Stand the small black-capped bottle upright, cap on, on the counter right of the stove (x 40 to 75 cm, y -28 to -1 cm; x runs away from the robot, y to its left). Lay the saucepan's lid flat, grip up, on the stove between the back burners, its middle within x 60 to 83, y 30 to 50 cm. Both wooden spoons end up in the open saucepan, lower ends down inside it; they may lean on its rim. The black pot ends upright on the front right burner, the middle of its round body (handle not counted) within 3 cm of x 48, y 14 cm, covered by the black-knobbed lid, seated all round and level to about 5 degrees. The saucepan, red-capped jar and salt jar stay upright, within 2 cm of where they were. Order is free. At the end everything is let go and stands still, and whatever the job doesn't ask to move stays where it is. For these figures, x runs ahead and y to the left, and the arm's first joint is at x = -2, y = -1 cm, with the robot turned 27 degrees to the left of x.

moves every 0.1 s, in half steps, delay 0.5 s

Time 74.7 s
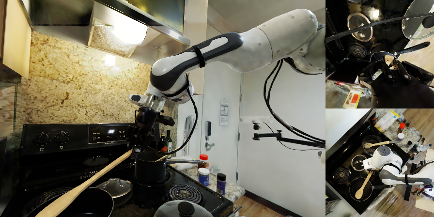C500 R474542365468593481572511432025e602457328

R510500494
R506504492
R503504495
hold
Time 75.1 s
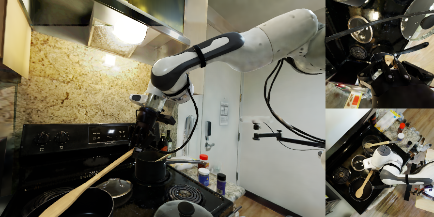C500 R475541366469593483571510430025e603456328

hold
R496500503
R496500504
R496500504
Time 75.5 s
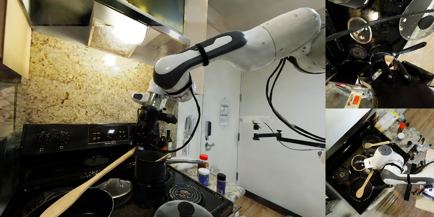C500 R477541365469593482571509430025e604456328

R496500503
R496500503
hold
hold
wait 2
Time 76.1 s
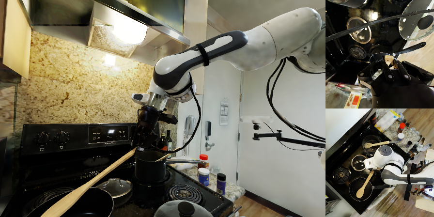C500 R477541365469593482570510430025e604456328

R515496514500504500490
R533490528500508500490
R554482544498514499490
R572474553497518501490
R579470557497520501490
R583470559496520503490
R583472557496520503490
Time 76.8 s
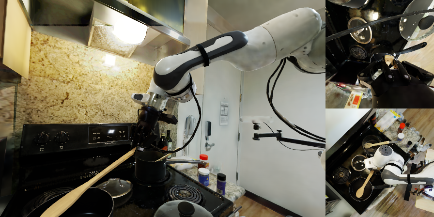C500 R477541367469594483570511429025e606455328

R582474556496520503490
R561480539497516501490
R559482543497516501490
R559484547499518502490
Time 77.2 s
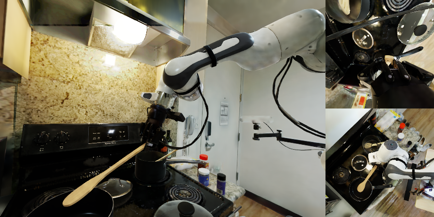C500 R487538376468594486563511423025e613453330

R566484560499520502490
R555486547499516502490
R556486550498516504490
R558488555498518504490
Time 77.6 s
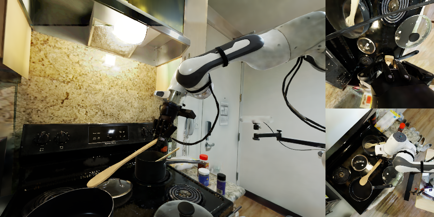C500 R497535384466593488556510418025e622451332

R563488567499520502490
R551490554499516502490
R550490556499516502490
R551492559499516502490
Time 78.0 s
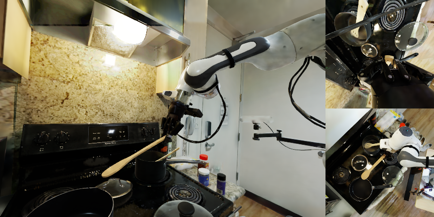C500 R505533392464593491549511414025e628450333

R557494570500520500490
R548496557500516500490
R549496560499516502490
R550494562499518502490
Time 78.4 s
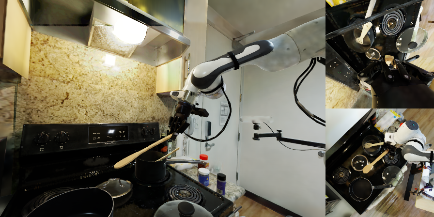C500 R513532400463593494542511410025e632450334

R557494575499520502490
R545494558499516502490
R546494561499516502490
R546494565499516502490
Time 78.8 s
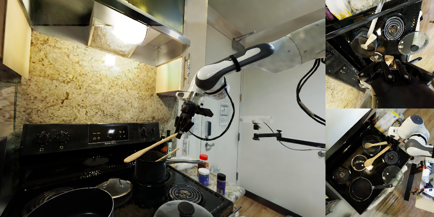C500 R520532409462592496535511407025e635450335

R551494577499520502490
R541494562500516500490
R534498570500518500490
R528504579499518502490
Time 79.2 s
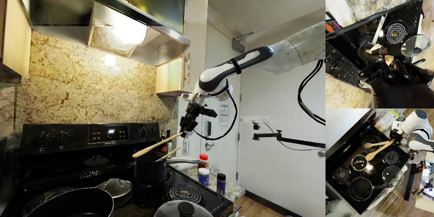C500 R528532418461592499527510404025e636450335

R530510593499522502490
R519508579499518502490
R493526572501516498490
R468544565501512494490
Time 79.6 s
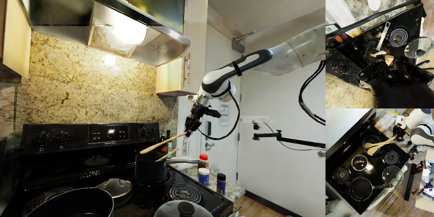C500 R535533427461592502520510402025e637450336

R456554563502512492490
R448568555503508486490
R447570548504504482490
R448562537503502484490
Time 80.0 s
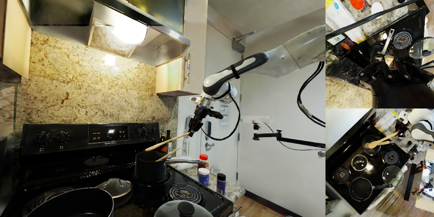C500 R540535436461592505509509401025e633451337

R450552529504500487490
R456542525503500490490
R463532522502502492490
R468526520501502494490
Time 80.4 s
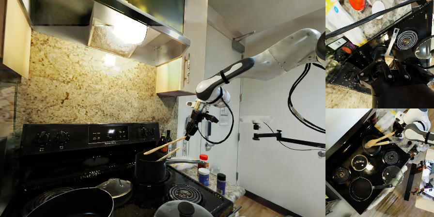C500 R536544440466594507505509400025e622452338

R469520518
R472514515499502497490
R474514516
R475514514
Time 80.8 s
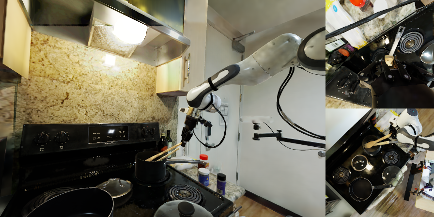C500 R531552441473596508506510401025e612455340

R475516514498504499490
R478516514
R481512515
R484510514
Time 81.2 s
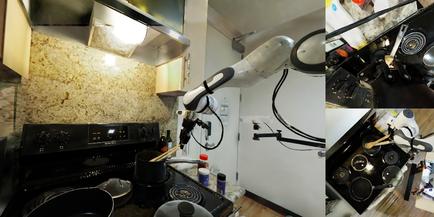C500 R529555442476597509507511401025e608456340

R486508515
R487506513
R487506513
R488506512
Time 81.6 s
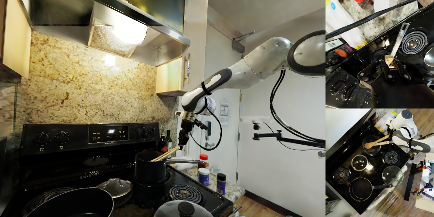C500 R528556442476597509507511401025e607457340

R491502509
R495500506
hold
R502496496
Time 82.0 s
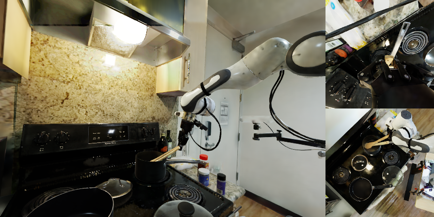C500 R527557442476597509506510401025e605458341

R503496495
R504496493
R503498495
R503498495
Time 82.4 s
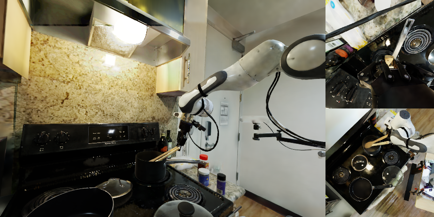C500 R526558444476597509505511401025e603459341

R503498495
R502498496
R502498496
R502498496
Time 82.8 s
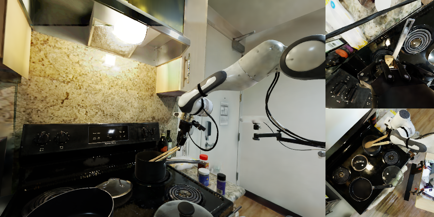C500 R526557444476597509505510401025e603459342

R502498496500498500523
R502500496500498500523
R502500496500498500523
R502502496500498500515
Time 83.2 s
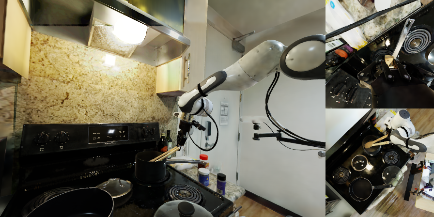C500 R526558444477597509505510401025e603459342

R507480495500500500505
R512456493
R520420492500500500511
R526392493501502498511
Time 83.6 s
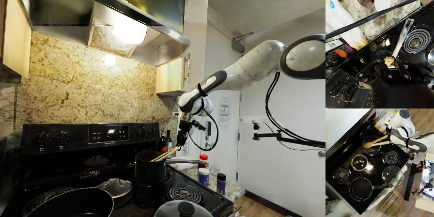C500 R526557444476597508505510401043e603459342

R521386466499506497527
R515392438499508497519
R507430414496510498519
R501464398496510498509
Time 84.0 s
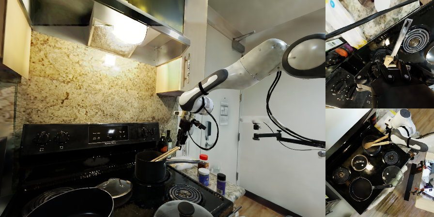C500 R526553443475597508507510401051e607457341

R502492392496508498500
R504508415499508497500
R503510417498508499500
R503510417500508500500
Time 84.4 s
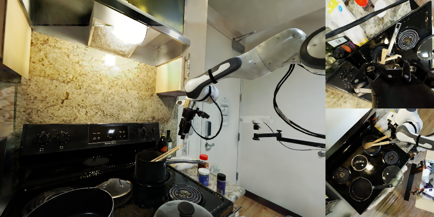C500 R528536437475596507506509401080e617453339

R500508409502510501500
R498508428504508502500
R497508425503508504500
R498512423501508503500
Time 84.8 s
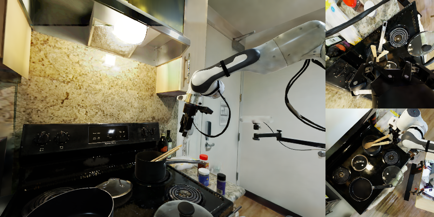C500 R528534423476597504505506400080e628451336

R498514414501510503500
R498514432504508502500
R496520431504508502500
R498526428504510502500
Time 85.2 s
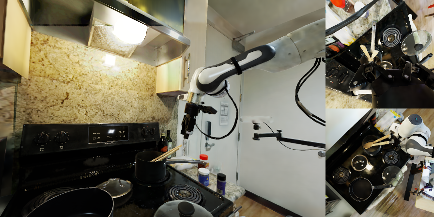C500 R528534411476597503504505400080e636450333

R496534418501510503500
R496528436503510504500
R497536438503508504500
R498544437503510504500
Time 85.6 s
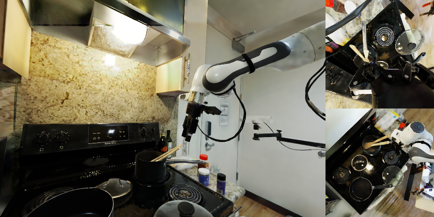C500 R528535399476597502503503400080e642450331

R498552428501510503500
R497544443504508502500
R497550443504508502500
R497556443503508504500
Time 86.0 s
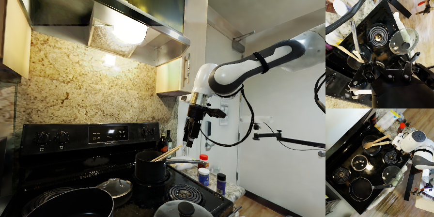C500 R527538388476597502501502400080e646450330

R496566436501510503500
R496554449501508503500
R495556446501508503500
R493556443500508504500
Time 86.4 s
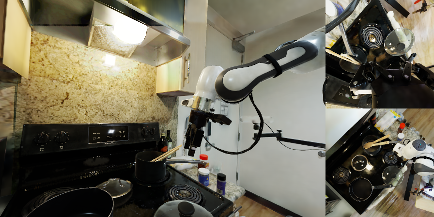C500 R527544378476597502500502400080e649450328

R493562438500508504500
R493552447500508504500
R494548454501508503500
R492542462499508502500
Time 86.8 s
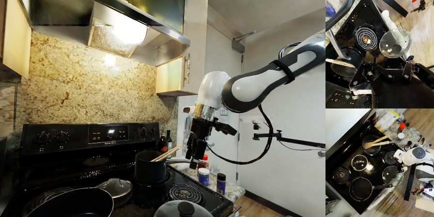C500 R527552370476597501499501400080e649450327

R490540466499508502500
R488538470499508502500
R488534474499508502500
R488530479499508502500
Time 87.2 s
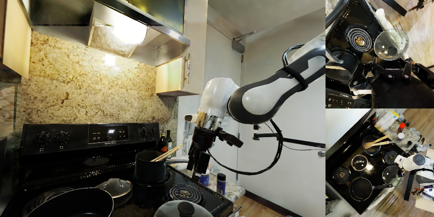C500 R528559362475597501498501400080e648450327

R486528482499506502500
R486526482499506502500
R486526482499506502500
R487528480499508502500
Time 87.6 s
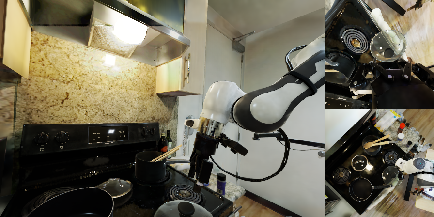C500 R528562357475597501497500400080e648450327

R486526482499508502500
R487522487499506502500
R487518491499506502500
R487514494498506504500
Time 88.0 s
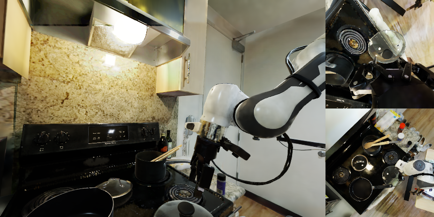C500 R528564355475597501497500400080e647450327

R487514494498506504500
R487514494499506502500
R491514496
R494510499
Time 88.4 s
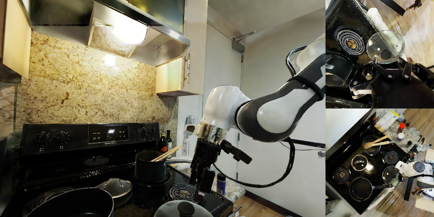C500 R528566354475597501496500400080e646450327

R496504503
R498500504
R498496504
R499496502
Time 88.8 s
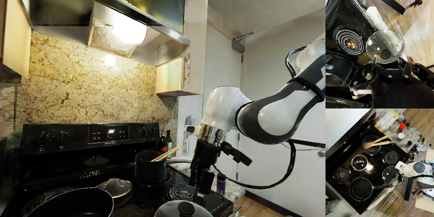C500 R527567353474597502495500400080e645450327

R499496502
R497496501
R499496502
hold
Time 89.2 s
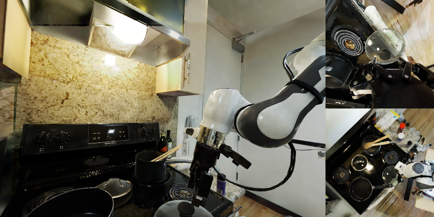C500 R526568353474597501493500400080e644450327

hold
hold
hold
R496518500
R490538502
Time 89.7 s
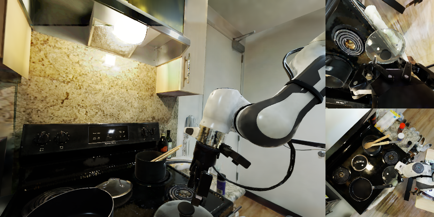C500 R526568353474597502493500400080e643450327

R481562502
R477582502
R479578501
R482568500
R487544503
R491524505
R493510505499498502460
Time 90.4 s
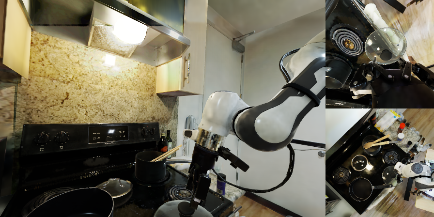C500 R524572353474597502493500400080e639450328

R494506504498498504460
R495504502498496504460
R495504502499496502460
R497506501500496500460
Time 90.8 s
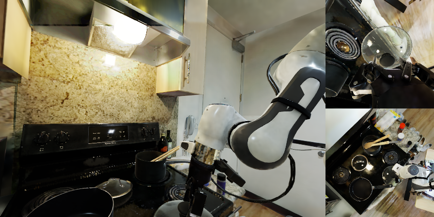C500 R523581353475597502492500400080e630450328

R499506502500498500460
R500506500500500500460
R500506500500500500460
R500488500
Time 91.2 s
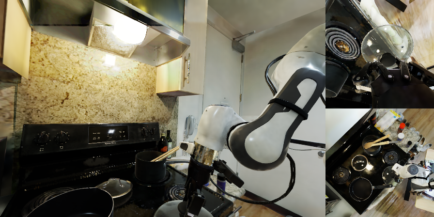C500 R522581353474597502493500400053e629450328

R503470499
R497460514
R495450529
R487450554
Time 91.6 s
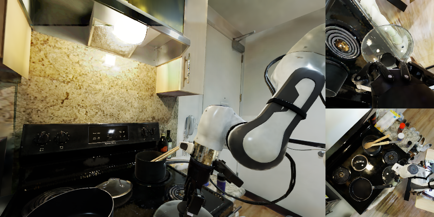C500 R522581354474596501494500400053e629450328

R482452576
R478452590
R475452595
R479416570
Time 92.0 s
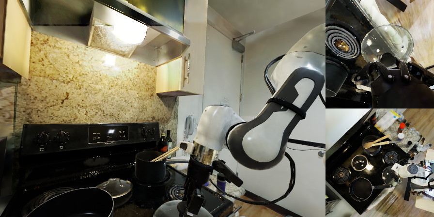C500 R522580354474597501494499400053e629450328

R483378543
R488358519
R498348508
R509368504
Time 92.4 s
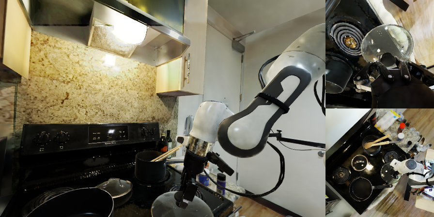C500 R519576365474597502494500400053e629450329

R515392505
R520424505504506500490
R519448507505506498490
R517460506505506498490
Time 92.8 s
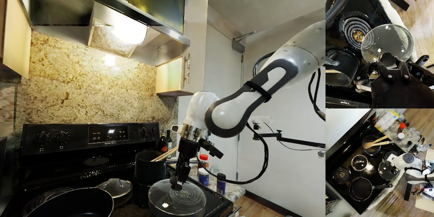C500 R515564370474597500495499400053e631450330

R516464508504506497490
R516464508503506499490
R513464509503508499490
R513466506504506500490
